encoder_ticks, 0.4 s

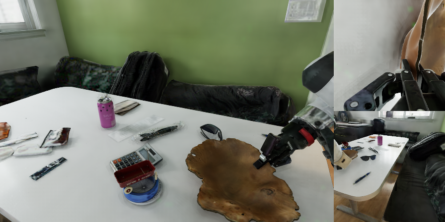R joints -83 66 59 -150 29 180 -44, 431 78 34, 32 73 -61, 25 55 80, 12. Camera 249 570 433, 70 -57 -43, -64 -77 -2
1106,2799,2723,340,2377,4095,1542,12

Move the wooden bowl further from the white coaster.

1079,2779,2747,317,2384,4092,1550,0
